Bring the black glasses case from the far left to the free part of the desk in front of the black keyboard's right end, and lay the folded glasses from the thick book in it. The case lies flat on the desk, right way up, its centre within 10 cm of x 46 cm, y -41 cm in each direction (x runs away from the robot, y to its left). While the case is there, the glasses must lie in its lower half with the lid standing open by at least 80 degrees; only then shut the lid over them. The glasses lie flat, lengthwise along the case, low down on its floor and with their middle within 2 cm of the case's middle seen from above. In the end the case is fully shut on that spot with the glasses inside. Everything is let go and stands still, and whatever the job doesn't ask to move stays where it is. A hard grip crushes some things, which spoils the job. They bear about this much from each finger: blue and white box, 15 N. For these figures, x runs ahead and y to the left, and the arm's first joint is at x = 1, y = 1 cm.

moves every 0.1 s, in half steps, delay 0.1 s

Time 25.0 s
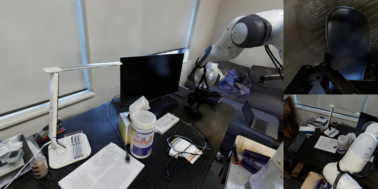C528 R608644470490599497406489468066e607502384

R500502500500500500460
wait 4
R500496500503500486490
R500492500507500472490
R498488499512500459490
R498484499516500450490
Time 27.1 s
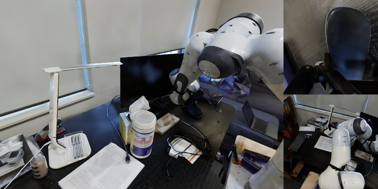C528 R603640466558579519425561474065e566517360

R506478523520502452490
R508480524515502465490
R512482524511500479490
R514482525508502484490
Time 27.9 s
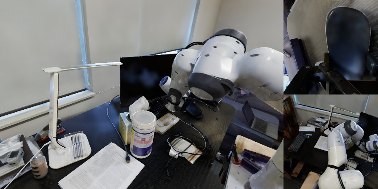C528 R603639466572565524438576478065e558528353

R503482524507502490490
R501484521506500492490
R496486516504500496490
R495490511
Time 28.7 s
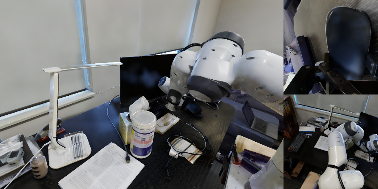C528 R604637470575561525442579481065e557530354

hold
R497500496499500502523
R497500496499500502523
R497500496499500502523
R497500496499500502517
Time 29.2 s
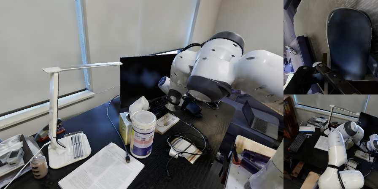C528 R604637470575561525442579481076e557530354

R499500497499500502507
R499500497
R499500497
R500500496
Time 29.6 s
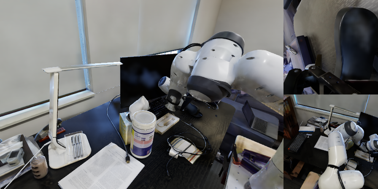C528 R604637470575561526442579481088e557530354

R500500496
R500502496
R502502496
R503502495
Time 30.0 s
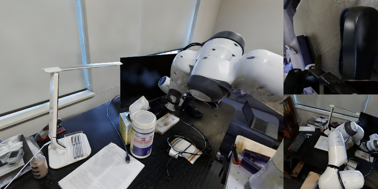C528 R604637470574562526441579481088e558530354

R495498493493500514500
R484492492487500529500
R481490493485500544500
R482488495481500555500
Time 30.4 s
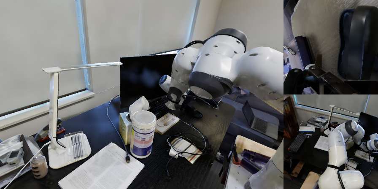C528 R603636469572565524438576479088e560526355

R493488496479500559500
R497492496478500561500
R500500496480498562500
R499510497481498560500
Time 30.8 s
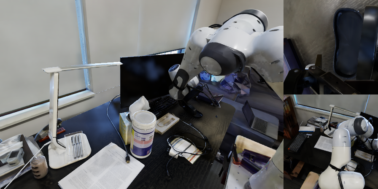C528 R603634470554583517422556474088e570512362

R494532495484498559500
R490550493484498559500
R479546489488498546500
R471534487491498531500
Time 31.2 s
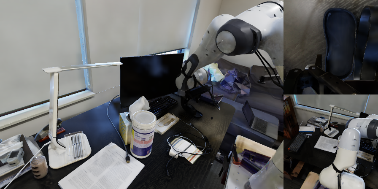C528 R603637470528596508409529470088e585502371

R461520485495498518500
R451514482498498513500
R452512480497500510500
R459510479498500508500
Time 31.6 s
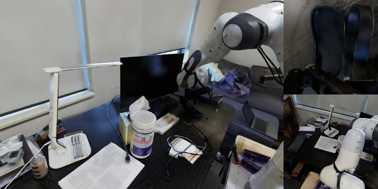C528 R598638468518598506407519468088e591500373

R464510477496502507500
R467508477496502507500
R474474476492502516500
R482438478487504525500
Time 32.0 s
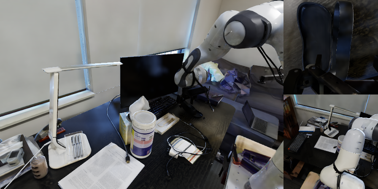C528 R592638468515599507407516467088e591499372

R523412489486504527500
R563400503486502527500
R578422506490502520500
R570452504494500512500
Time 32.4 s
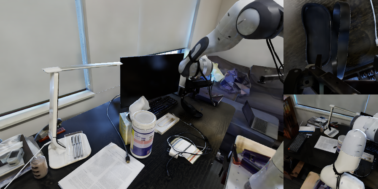C528 R594624469504600503405505468088e599492370

R548482498494500508500
R529504492494500504500
R520514492495500502500
R519516494
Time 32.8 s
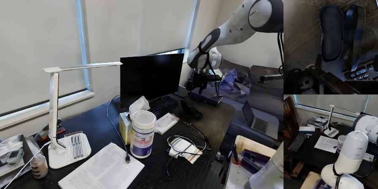C528 R602616471500600502405501468088e606488368

R521514495
R522510496
R524508497
R524506497
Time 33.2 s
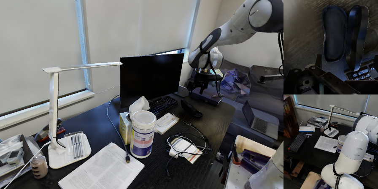C528 R604616471500600502405501468088e607488368

R518508496
R513512496
R507514495
R505518494
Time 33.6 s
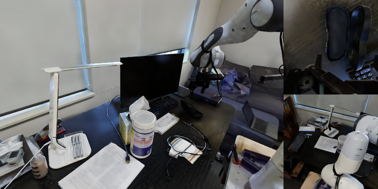C528 R606615471500600502405500469088e608487368

R505518494
R505518494
R506516496
R504516500
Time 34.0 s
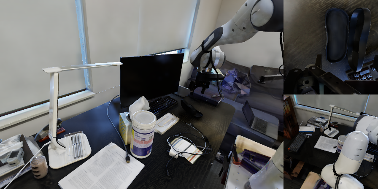C528 R607615471500600501405500468088e608487368

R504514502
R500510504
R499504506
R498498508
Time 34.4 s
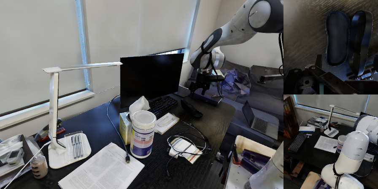C528 R607617470499600500405499468088e607488369

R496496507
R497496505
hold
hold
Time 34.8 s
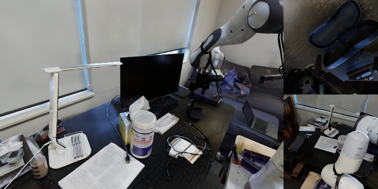C528 R607617471499600500405500468088e607488369

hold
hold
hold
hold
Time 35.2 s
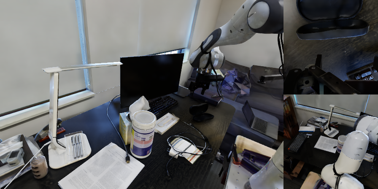C528 R607617471500600500405500468088e607488369

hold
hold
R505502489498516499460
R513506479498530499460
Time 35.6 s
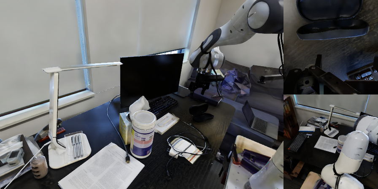C528 R607617471500600500405500469087e607488369

R518508469498544499460
R520512461498550499460
R521512454499554497460
R521510454501554498468
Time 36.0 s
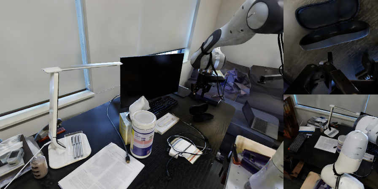C528 R610618468501600499401500488050e606488369

R519508454503556499478
R518506455504556500488
R519504454504556500500
R517502453504556502500
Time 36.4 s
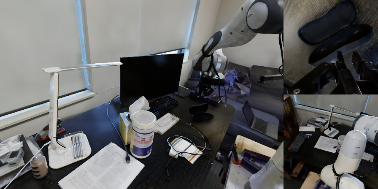C528 R613620464502600498401503515023e605488367

R517500453504556502500
R517500453504556502500
R518502451504554500500
R516502450504554500500
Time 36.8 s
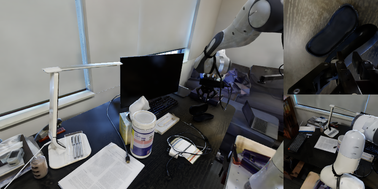C528 R617622459503600497409504541023e605486366

R515504449504554502500
R514504451504556502500
R514504451504556502500
R515504452504556502500
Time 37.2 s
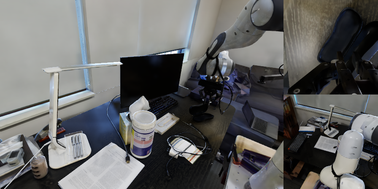C528 R620623454503600496423505563023e604485364

R515508452504556502500
R514512451505554503500
R512526454505552503500
R511540456504548502500
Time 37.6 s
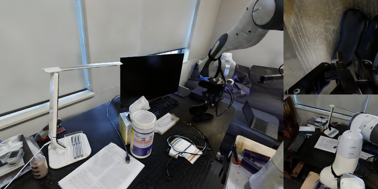C528 R623625450503600496443505582023e604485362

R506556467504534502500
R504570479503520499500
R502560487504510497500
R504562493502506496500
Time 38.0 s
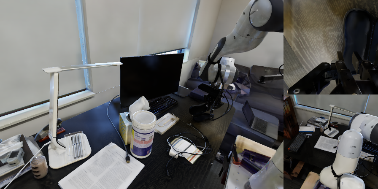C528 R624631446501600496457504590023e603486364

R505556498
R504552502
R506538505
R505534507
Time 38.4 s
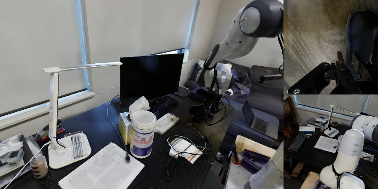C528 R623639444502600495459505591023e600490368

R504528506
R502528505
R502526505
R502526505
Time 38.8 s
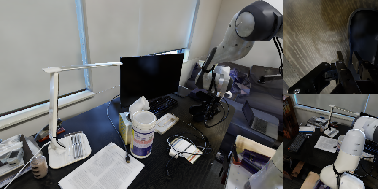C528 R624642445502600495459505591023e599493370

R504526506
R504526504
R504520504
R503514504
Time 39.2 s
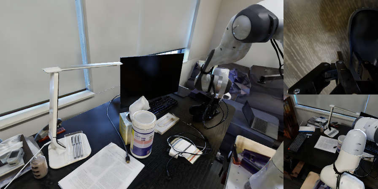C528 R624645445502600495459505591023e598495372

R503508504
R501504503
R501504503
R502504501
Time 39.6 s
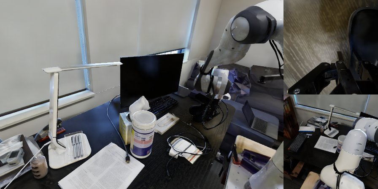C528 R624647445502600495459505591023e598495373

hold
hold
hold
R499498497
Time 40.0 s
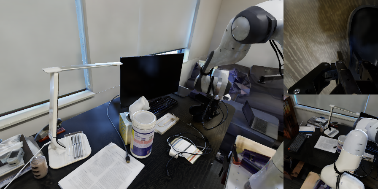C528 R624647446502600497459504591023e599496374

R497496496
R497496496
R497496496
R499496497
R499496497
R499496497
R500496496
R500498496
hold
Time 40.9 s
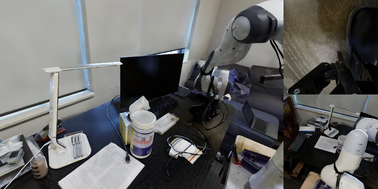C528 R624647446502600497459504591023e599495374

hold
hold
hold
hold
R499500502500498500477
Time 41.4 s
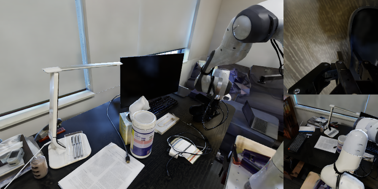C528 R624647445502600497459504591023e599495374

R499500502500498500477
R495482509500498500479
R489462517500498500489
R473464540500496500500
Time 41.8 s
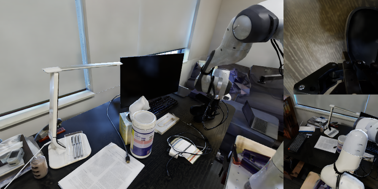C528 R624646446502600497458503591004e599495373

R461468559498494499500
R461480559496496500500
R465492561496496498496
R474504556495496497496
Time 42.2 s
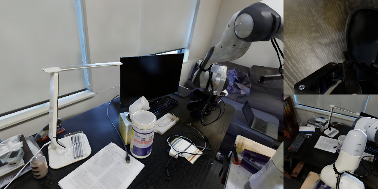C528 R618642452500600499455501589003e599494372

R478512552494496495496
R481518546494498495496
R484518541494498495496
R491524531494500495496
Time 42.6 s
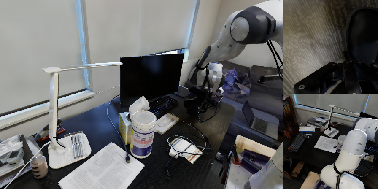C528 R614641458500600500452500588003e597496374

R497526523494502495496
R501530516493502496496
R502532514493502496496
R502532514495502497496
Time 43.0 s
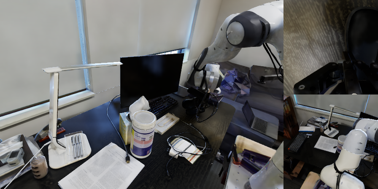C528 R613643460501600499451501587003e596499375

R501528516495502497496
R499520515
R499516515
R500512513
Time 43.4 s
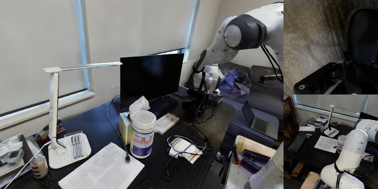C528 R613646460501600498451502587003e595501377

R500510513
R501510512
R502510510
R502508505
